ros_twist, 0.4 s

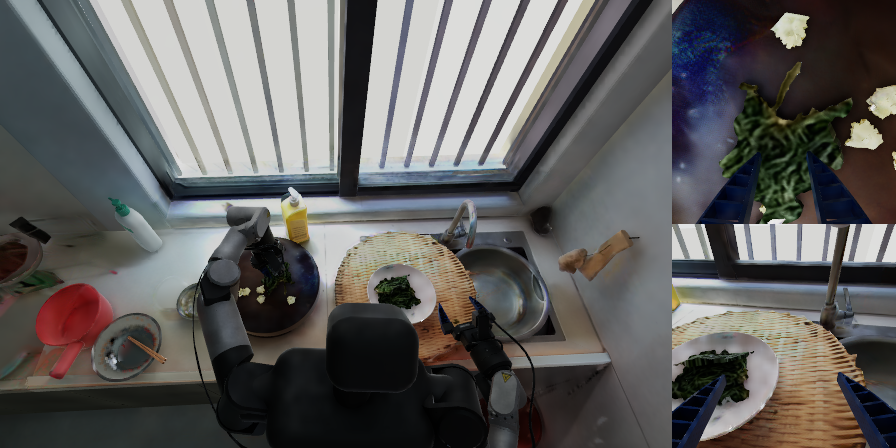R 313 -355 149, 93 24 -28, 25 -97 -1, 102. L 452 256 75, -21 -17 -96, -62 78 0, 41. Camera -99 30 1244, 55 1 -84, 2 -100 1

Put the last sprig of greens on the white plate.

right_twist: {linear: {x: 0.000, y: 0.000, z: 0.000}, angular: {x: 0.00, y: 0.00, z: 0.00}}
right_gripper: {position: 0.102}
left_twist: {linear: {x: 0.000, y: -0.002, z: -0.004}, angular: {x: -0.01, y: -0.01, z: 0.00}}
left_gripper: {position: 0.022}
